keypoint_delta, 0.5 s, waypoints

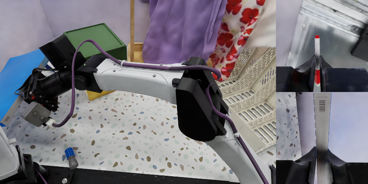R -323 361 300, -88 35 -32, -36 -93 -2, 18. L -497 438 55, -20 91 37, 95 9 30, 8. Camera 568, 1 75 66, 100 -2 0

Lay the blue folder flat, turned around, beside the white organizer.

R586406532461419594485449593 L504498501491499499506500504
